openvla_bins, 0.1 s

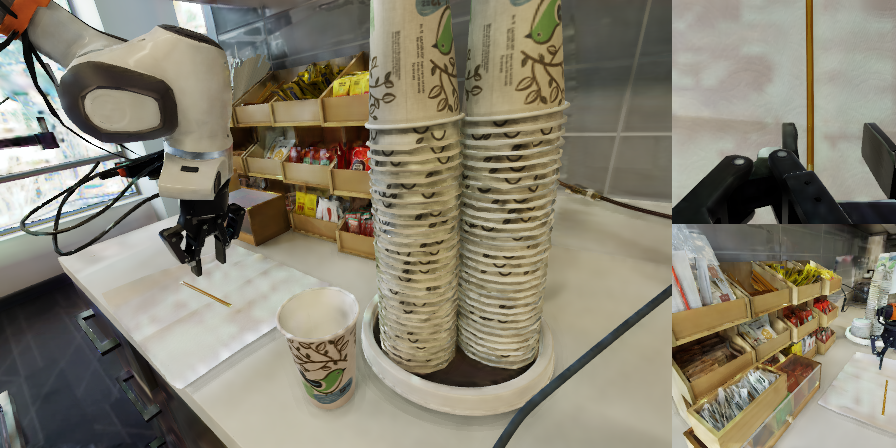R -219 67 563, -15 83 54, 60 -35 71, 44. Camera 329, -12 -92 -39

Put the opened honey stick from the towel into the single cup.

130 134 129 128 128 128 77
